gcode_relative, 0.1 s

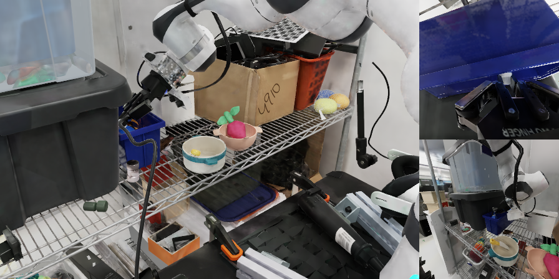R 769 145 132, 5 79 -61, -97 17 14, 21. Camera -100 467 555, 72 -51 -47, -58 -81 0

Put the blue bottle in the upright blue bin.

G91 G1 X1.0 Y-0.5 Z-1.8 A-0.6 B-0.2 C0.1 S0.0
